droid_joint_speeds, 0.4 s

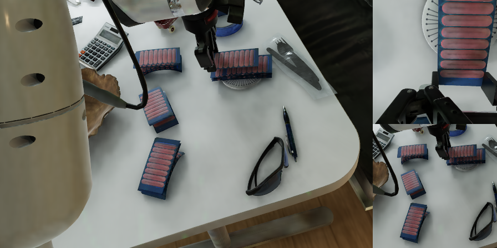R joints -10 36 12 -110 -10 146 -86, 624 17 51, 0 -1 -100, -100 -6 0, 56. Camera -17 -219 717, 54 31 -78, 18 -95 -25

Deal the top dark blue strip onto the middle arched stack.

[-0.01, 0.00, 0.01, 0.00, -0.01, 0.00, 0.01, 0.49]
